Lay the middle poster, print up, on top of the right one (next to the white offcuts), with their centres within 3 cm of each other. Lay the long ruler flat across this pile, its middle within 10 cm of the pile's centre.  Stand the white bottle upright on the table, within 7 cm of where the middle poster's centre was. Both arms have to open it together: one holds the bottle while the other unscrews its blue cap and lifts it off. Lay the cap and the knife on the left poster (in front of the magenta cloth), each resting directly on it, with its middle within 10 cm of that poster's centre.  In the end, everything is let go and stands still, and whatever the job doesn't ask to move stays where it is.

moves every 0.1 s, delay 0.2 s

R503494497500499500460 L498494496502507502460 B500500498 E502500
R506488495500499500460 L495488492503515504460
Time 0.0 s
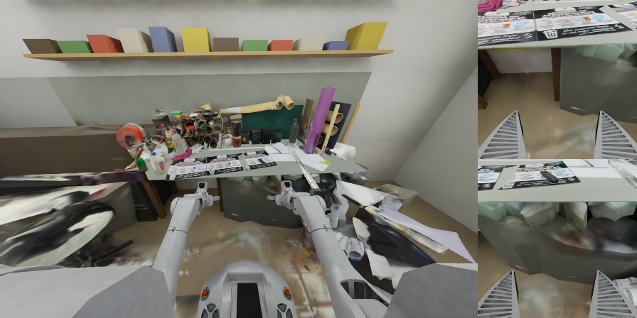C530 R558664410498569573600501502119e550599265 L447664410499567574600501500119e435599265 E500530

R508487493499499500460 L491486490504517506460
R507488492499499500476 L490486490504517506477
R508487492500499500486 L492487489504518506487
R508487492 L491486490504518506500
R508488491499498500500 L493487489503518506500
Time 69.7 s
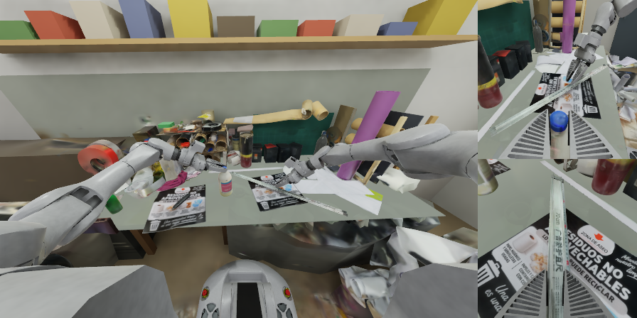C531 R558648416449581530552502585012e606543312 L481606404583550526531500405029e398552298 E500530

R494508499 L506501505501501499490
R500500500 L500500500500500500490
R500500500 L500500500
hold
R498501499
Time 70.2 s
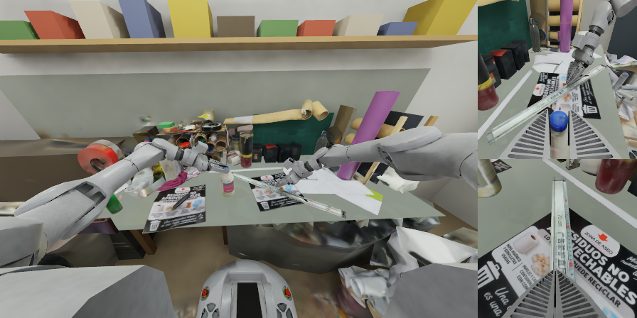C531 R556650416449581529552502586000e605544312 L484608405583550525529499404029e399550300 E500530

R499501499 L501501499
R500501500 L501501498
hold
hold
hold
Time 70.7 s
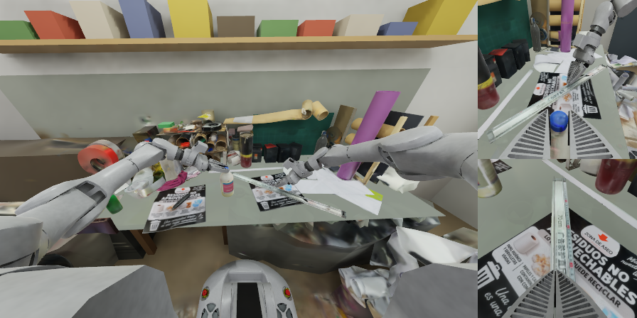C531 R556650416449581529552502586000e605544312 L483608405583550525529499404029e399550301 E500530

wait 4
R500500500500500500540
R500500500500500500540
R500500500500500500540
R500500500500500500540
R499500500500500500535
R499500500500500500517
hold
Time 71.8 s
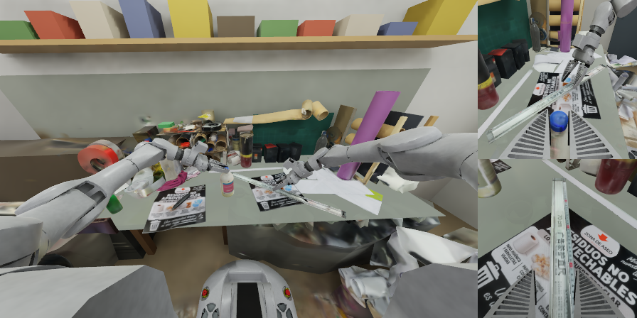C531 R556650416449581529552502586069e605544312 L483608405583550524529499404029e399550300 E500530

hold
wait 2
R501503500 L502503500501500500490
R502506500 L503505500
R502506501 L503506501501501499490
R500505500 L504506502
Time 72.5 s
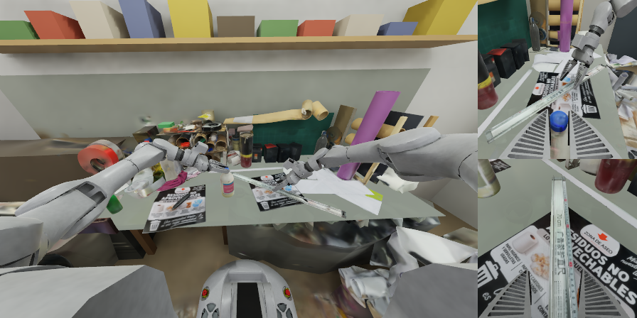C531 R557651416449581530552501585078e604545312 L484609405583550524529499404029e399550300 E500530

R499505500 L503506501
R499504500 L503503501e500494503
R500504500 L502505502e500493504
R500504500 L499499506
R500504500 L500499506502500500490
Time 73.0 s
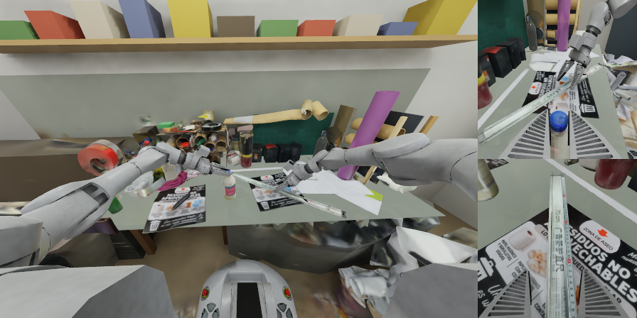C531 R558654417449581530552501585078e602548312 L486613404584550523527498404029e400551301 E500530

R499503500 L501501503
R499503500 L501502502
R498503499 L501503501
R498503499 L501504501
R499503500 L501505501
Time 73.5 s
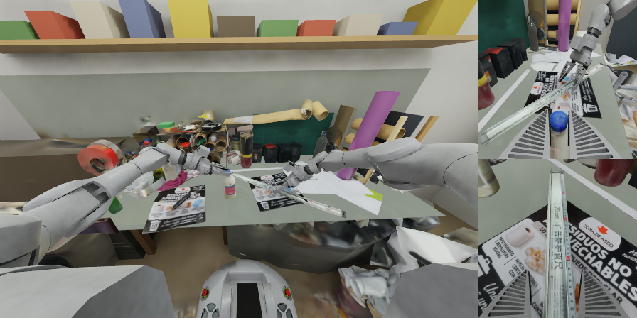C531 R558656417449581530552501585078e601551313 L486613405584549523527499404029e401550302 E500530

R499503500 L500506500e501495503
R498504499 L500506500e500495503
R498502499 L497498506
L498499505
R499498500500500501460 L499499503
